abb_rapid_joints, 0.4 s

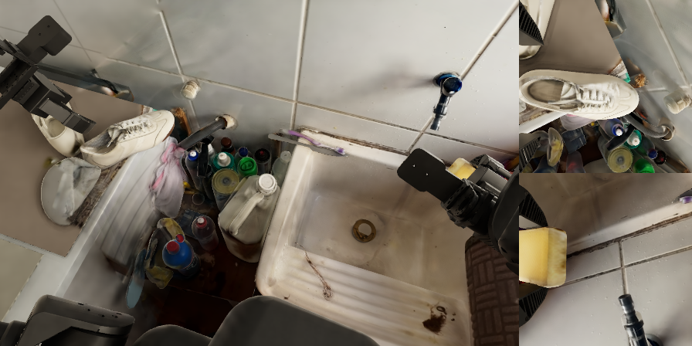R joints 28 -134 -55 -128 -110 72 -27, 465 -233 215, 68 -16 -71, 66 -28 70, 56. L joints -12 125 -15 -100 80 50 -42, 398 534 168, 31 -11 -94, -44 -89 -4, 89. Camera 106 32 751, 43 15 -89, 32 -95 0
T_ROB_R: MoveAbsJ [28.2,-134.5,-55.3,-128.4,-109.6,72.1,-26.8], vmax, fine, tool0;
T_ROB_R: g_MoveTo 56.4;
T_ROB_L: MoveAbsJ [-12.1,124.8,-14.5,-100.1,80.2,50.1,-41.8], vmax, fine, tool0;
T_ROB_L: g_MoveTo 89.1;

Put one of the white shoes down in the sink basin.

T_ROB_R: MoveAbsJ [23.3,-135.5,-52.6,-128.6,-115.2,68.9,-35.2], vmax, fine, tool0;
T_ROB_R: g_MoveTo 15.4;
T_ROB_L: MoveAbsJ [-7.0,123.6,-11.7,-97.9,77.4,46.4,-45.2], vmax, fine, tool0;
T_ROB_L: g_MoveTo 92.8;
